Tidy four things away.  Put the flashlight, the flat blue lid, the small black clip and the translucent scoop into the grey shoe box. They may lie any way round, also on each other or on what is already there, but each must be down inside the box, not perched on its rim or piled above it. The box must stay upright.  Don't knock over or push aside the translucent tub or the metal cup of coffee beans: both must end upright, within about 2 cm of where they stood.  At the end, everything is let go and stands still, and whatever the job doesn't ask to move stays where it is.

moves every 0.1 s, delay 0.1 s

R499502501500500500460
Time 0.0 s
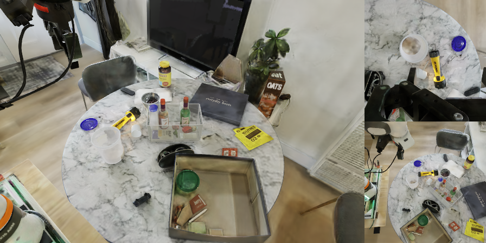C544 R419566371478597509433479571088e368499265

R498505503500500500460
R495512507500500499460
R492518511500500499460
R487527518500500498468
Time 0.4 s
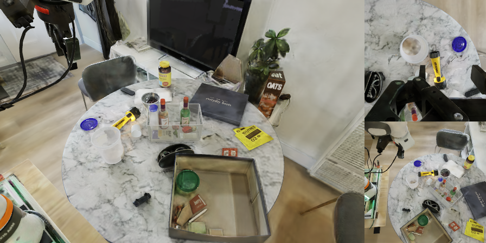C544 R419568371478597508433479571059e368499265

R483534522500500498478
R478543528500501498489
R475549532500501498500
R471558536499501497500
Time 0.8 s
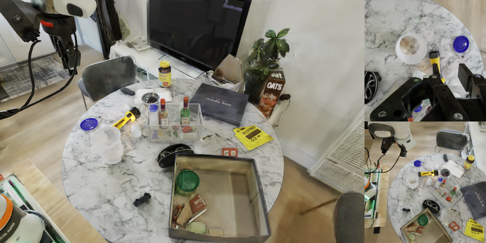C544 R415578377481598507431482570032e369498268

R468564540499501497500
R465570543499502497500
R464574546499502497500
R463577547498502497500
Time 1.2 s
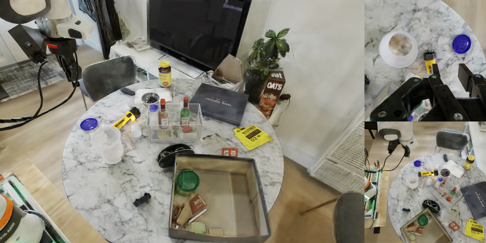C544 R405600389487599506430487571032e374496280

R463578548498502497500
R464579549498501497500
R465580550498501497500
R466579552498501497500
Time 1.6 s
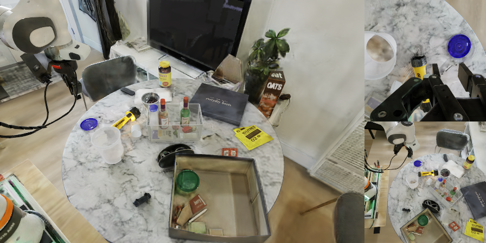C544 R395620400490599504431490571032e381495296

R465579555498501497500
R465578555498501497500
R465577555498501498500
R468572552498501498500
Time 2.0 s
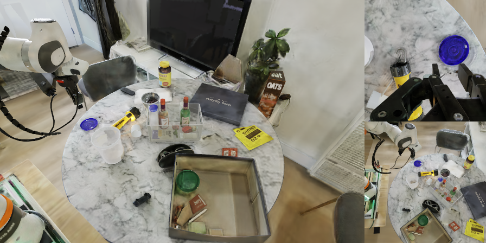C544 R385642412495600502430495571032e391502320

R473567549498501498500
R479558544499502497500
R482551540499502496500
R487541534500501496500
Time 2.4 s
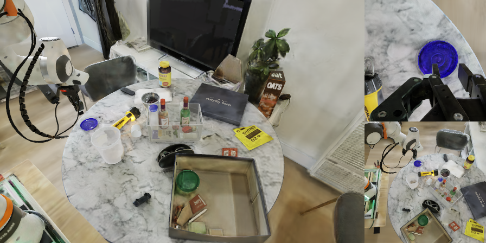C544 R375661422496600499430498571032e395514340

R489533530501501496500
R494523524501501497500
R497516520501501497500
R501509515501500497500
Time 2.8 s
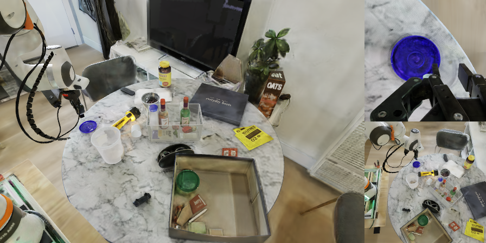C544 R371671428497600498430499572032e393523349

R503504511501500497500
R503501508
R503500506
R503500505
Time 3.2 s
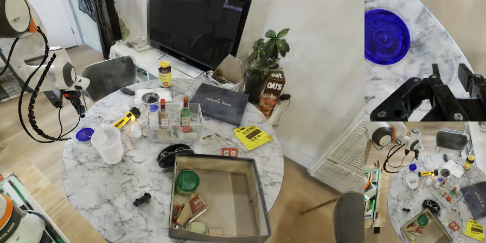C544 R370673430497600499430499572032e393525351

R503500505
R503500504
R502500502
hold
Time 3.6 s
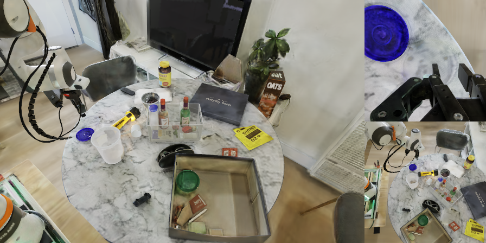C544 R371673432499600500430500572032e392525352

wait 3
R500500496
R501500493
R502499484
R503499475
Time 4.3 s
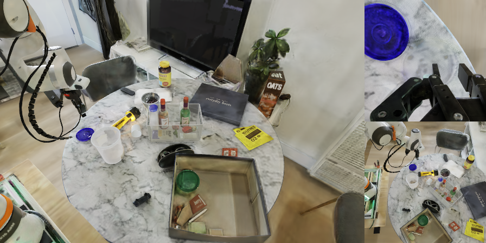C544 R371673432500600500431500572032e392526352

R504501464
R505501458
R505503458
R505506460
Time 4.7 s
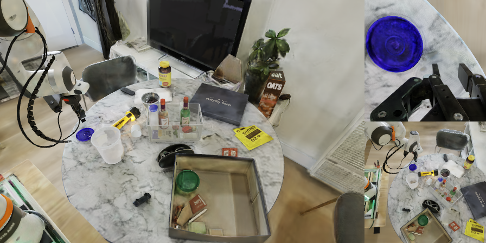C544 R372677424501600497430503572032e392525351

R504509468503500501500
R502511475503500501500
R500509484503500501500
R498509491503500501500
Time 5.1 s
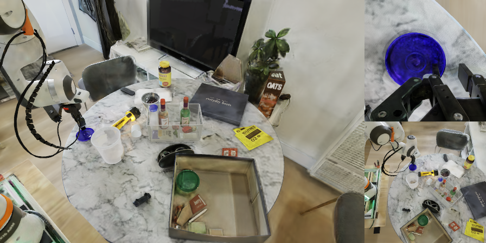C544 R374681415501600497430503572032e392524351

R497507496
R496506498
R497505499
R497504499
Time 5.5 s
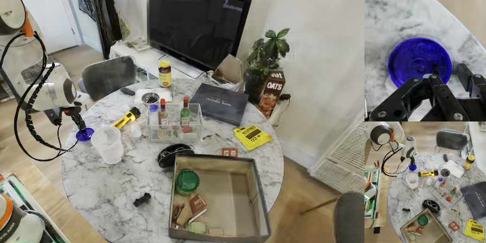C544 R374683414501600497430503572032e391525351

R497504499
R497504499
R497504499
R497503499
R497504498502500502468
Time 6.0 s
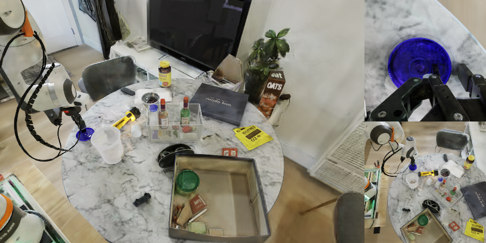C544 R374683414501600498430502572032e391525351

R497504497501500501468
R497504497500500501471
R497505496500500501481
R498505494499500501491
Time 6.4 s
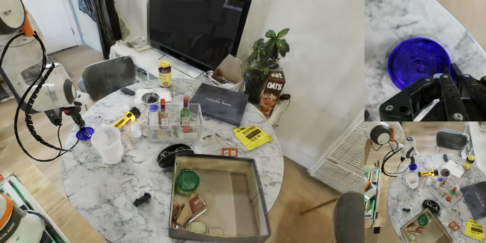C544 R374683415501600500430500572003e391525351

R499504494
R499501494
R499497494
R499488494
R499479494
R499469494
R500459494
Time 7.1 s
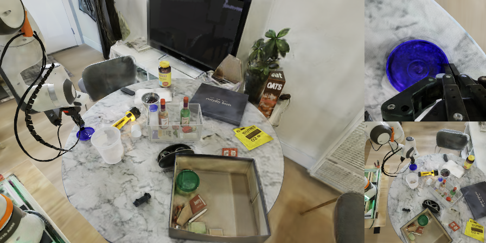C544 R374683415500600500430500572003e391524351

R501454495
R503453494
R503462493
R503471492
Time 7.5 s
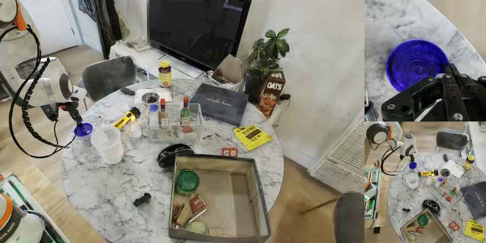C544 R373675416500600501431499572003e391520347

R502479491
R502483492
R502486495
R502489497
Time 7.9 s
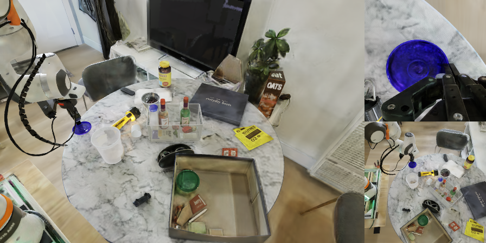C544 R373671414500600500431500572003e391517344

R501493499
R499498500
hold
R499503501
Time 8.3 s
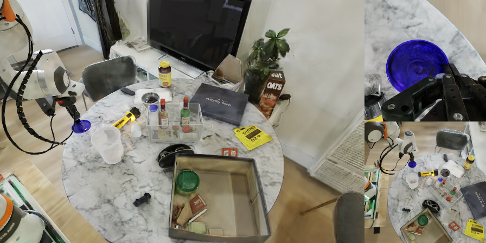C544 R374668413500600499430501572003e392515342

R500503502
R500503502
R500502502
R500502502
R500502502
R500502502
R500502502
R500500502
R500498502
R500491502
R500484502
R500473502
R502463500
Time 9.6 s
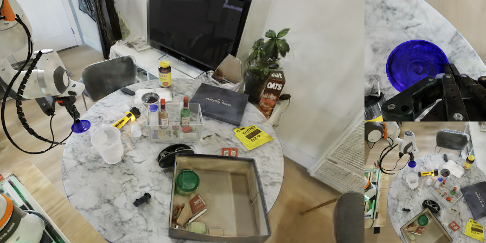C544 R373668414499600499431500572003e392514341

R508455497
R514452493
R523451486500497499497
R531452479500496499497
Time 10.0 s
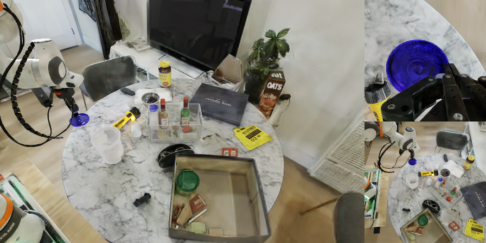C544 R375657415499600499431500572003e392509335

R541455473500495498497
R548458469500495498497
R557464465501494498497
R563470462501493499497
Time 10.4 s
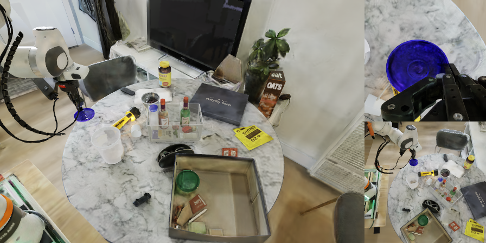C544 R387646411499600499428500569003e392503324

R573478458500492498497
R580484455500491498497
R585488454500491498497
R585490455500491499497
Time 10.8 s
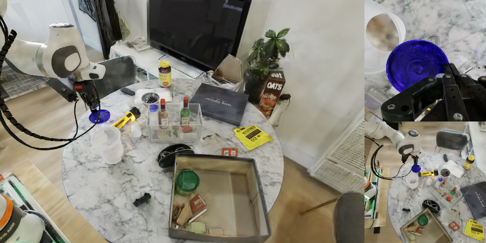C544 R409641401499600499423500563003e393499314

R585491456501491499497
R584492457501490499497
R583492458501490499497
R583492459501490499497
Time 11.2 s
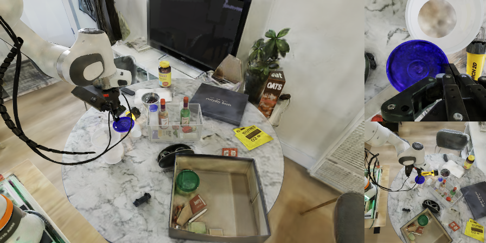C544 R436640388499600499417500556003e396498309

R583492461501490499497
R584492464500490500497
R586494466500490500497
R587497467500491500497
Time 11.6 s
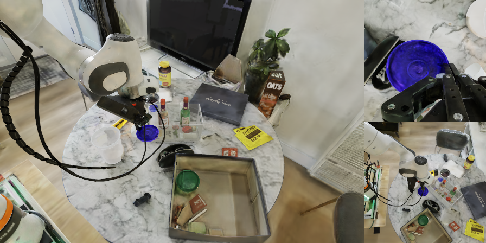C544 R461638375500600500412500548003e401498307

R589500468499491500497
R590501468499490501497
R591502468499490501497
R593502469499490501497
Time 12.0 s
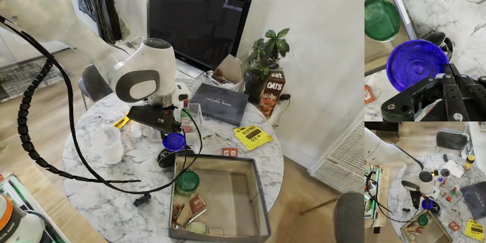C544 R487636363501600500408500540003e410501308

R591505469499491500497
R589507470499491500497
R582514474499491501497
R577519476499492501497
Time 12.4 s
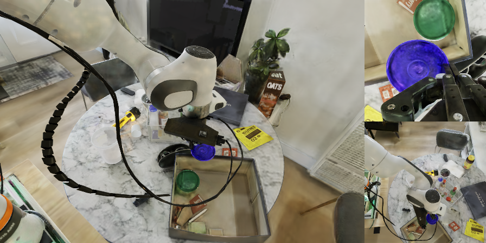C544 R512636352501600500405501531003e421507310

R568528480499493501497
R562535483499494500497
R552544486499495500497
R544550489500496500497
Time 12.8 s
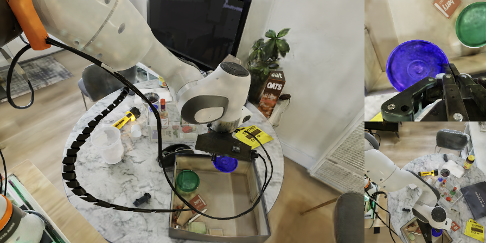C544 R530643345500600500403500525003e434516312

R535554493500497500497
R529556497
R523555501
R519553503501499497497
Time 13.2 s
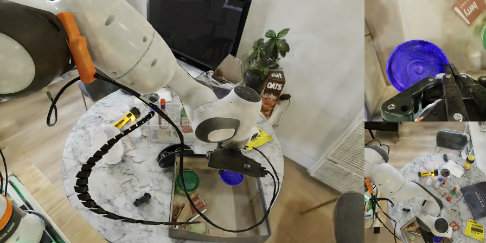C544 R536658341497600499403498522003e444526314

R516546504501499497497
R514540504501500497497
R514531503502500497497
R514524503502500496497
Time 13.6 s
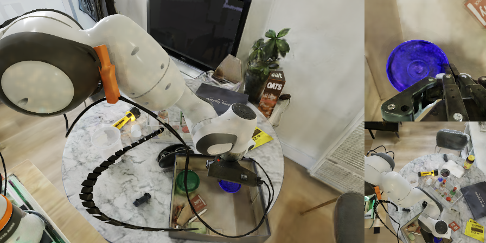C544 R537672342497600498402497522003e449535316

R513517502502500496497
R512512502501500497497
R511509502501500497497
R511509502502500497497
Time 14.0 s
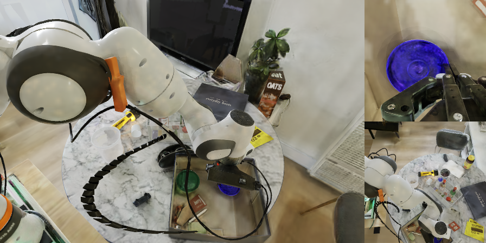C544 R538677342497600498402498522003e451538317

R510509502502500497497
R510510501502500497497
R510510501501500497497
R510510501501500497497
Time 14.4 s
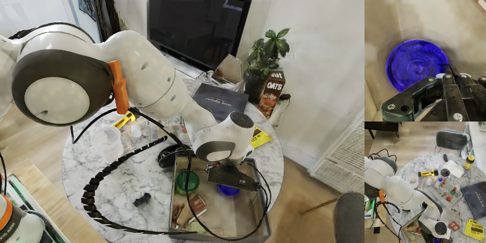C544 R538679342497600498402498522003e452540317

R511509502501500497497
R511508502501500497497
R510507502501500497515
R510505502501500497515
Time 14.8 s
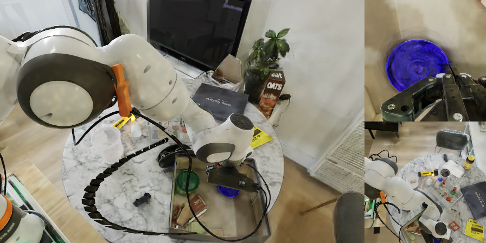C544 R538681342497600498402497522003e452541317

R510504502501500497514
R510503501501500496500
R509503501501500497500
R507503501
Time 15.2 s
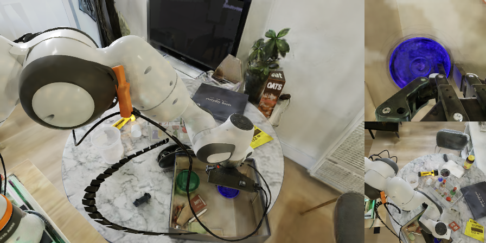C544 R539681342498600499402499522018e453542317

R505503500
R503502500
hold
hold
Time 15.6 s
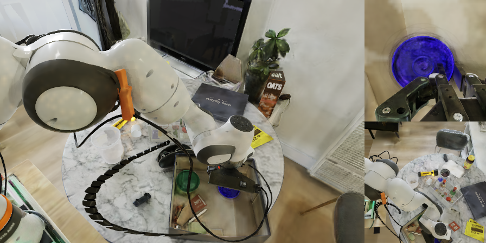C544 R541682342500600499402500522018e453542317

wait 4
R500497499
R500494499
R499487499
R499481498
R496471498
R493463497
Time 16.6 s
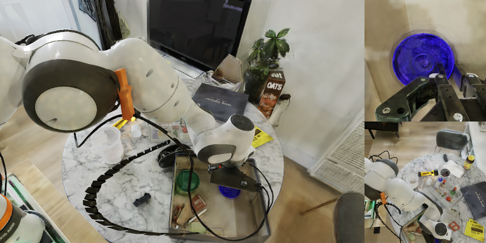C544 R542680343501600500402501522018e453542317

R484456494499501501500
R473452490499503502500
R459449487498506503500
R448448484498508504500
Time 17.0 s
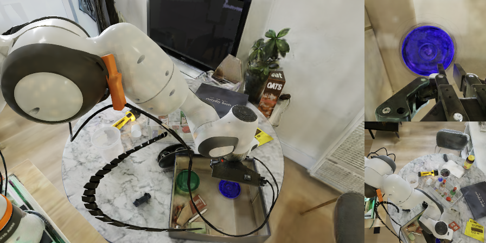C544 R543671344503600501403503522018e450535315

R435448482498511504530
R426449480498513504530
R414453478498515503527
R406457476498517502517
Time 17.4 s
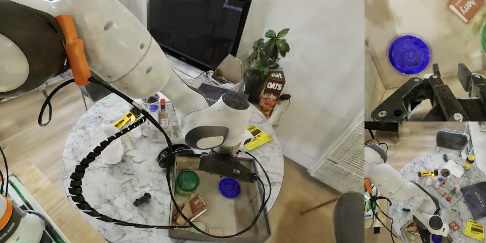C544 R531659341501600501405501530035e440522313

R398463475498519501508
R393467473498520500500
R393474473499520500500
R396480473500520500500
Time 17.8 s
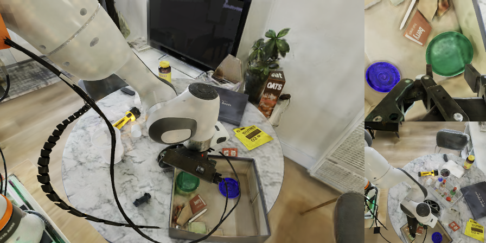C544 R507650336499600500411500546048e424508308

R406489475500519499500
R415497477500517499500
R427508481500515499500
R436515485501513499500
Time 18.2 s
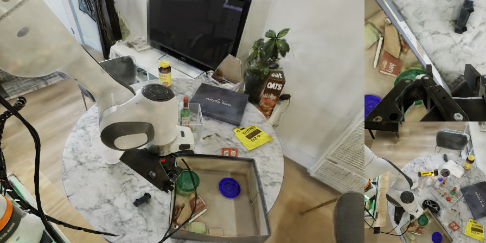C544 R480649329499600499421500561048e410499301

R449522488501511499500
R458526490501509499500
R470529494501508499500
R479533497500507500500
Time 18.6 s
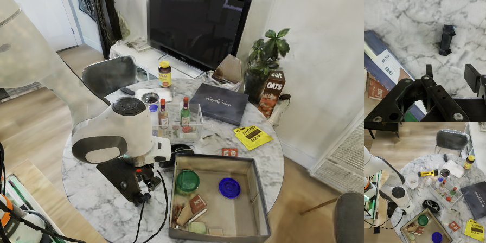C544 R469656326500600499425501566048e408499301

R487534499500505501500
R492534500500503501500
R495528499
R499522497
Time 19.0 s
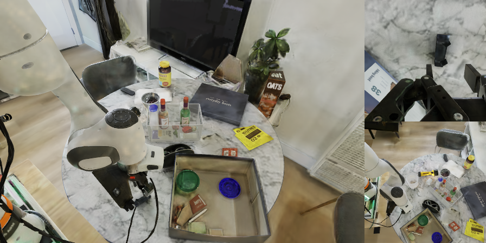C544 R465664326500600500427500568048e413502306

R500514497
R501507497
R500503497
R500501498
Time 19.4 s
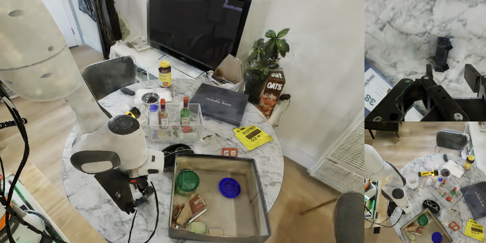C544 R465669326500600499427500568048e418504309

R499500497
R499500497
R499500497
R499500498
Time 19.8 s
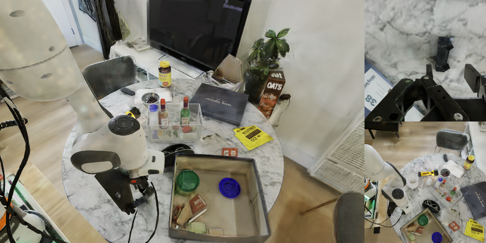C544 R465669326500600500428500569048e418505309

R498500499
R498500499
R498500499
hold
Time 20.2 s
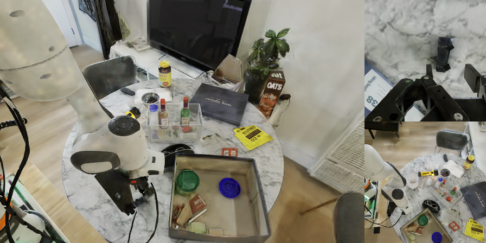C544 R465669326500600500428500570048e419505309

hold
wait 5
R500503500
R500507500
R499515500500501500500
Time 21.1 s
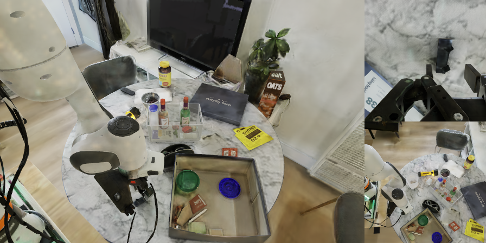C544 R465669326500600500428500569048e419505309

R499523499
R499529499499502500500
R500533499499503501500
R502531501
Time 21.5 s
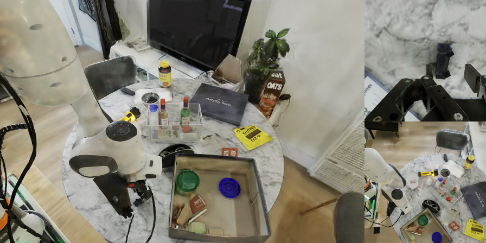C544 R463674325500600500429501570048e423508310

R504528502
R505522503
R505516503
R505511503
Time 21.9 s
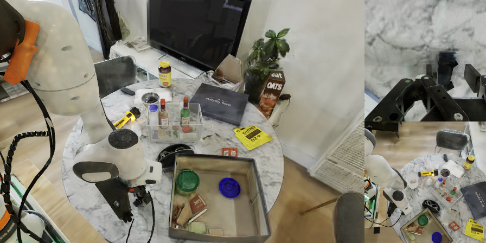C544 R463680325500600499430501571048e430513313

R505508503
R505506503
R505504503
R504504503
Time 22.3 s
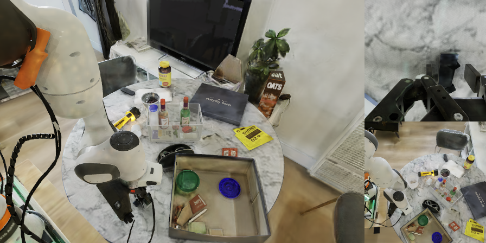C544 R463682325500600499430500571048e432514313

R504503502
R504503502501501500460
R503503502501501500460
R503503501500501500460
